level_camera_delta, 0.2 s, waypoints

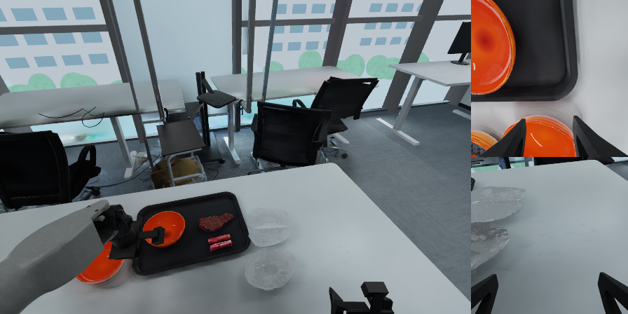R 294 636 287, -1 38 92, 100 3 0, 89. L -303 639 409, 0 97 22, 10 22 -97, 40. Base. Camera 775, 0 58 81, 100 0 0

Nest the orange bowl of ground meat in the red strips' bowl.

R500500500500500500500 L462494480504503501497 B500500500
